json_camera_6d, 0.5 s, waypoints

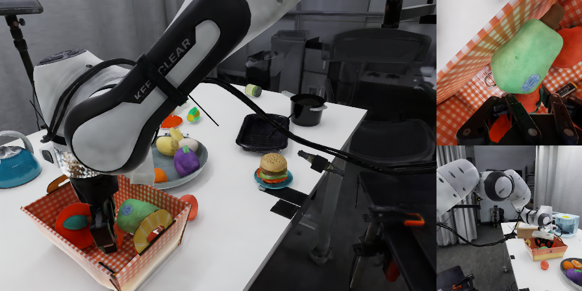R -205 178 574, 3 87 49, 27 46 -84, 45. Camera 458, -3 -87 -49
{"arm": {"position": [-0.205, 0.178, 0.574], "rotation": [0.963, -0.153, 0.224, 0.270, 0.462, -0.845], "gripper": 0.045}}

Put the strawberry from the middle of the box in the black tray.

{"arm": {"position": [-0.203, 0.115, 0.514], "rotation": [0.963, -0.154, 0.223, 0.270, 0.466, -0.843], "gripper": 0.005}}
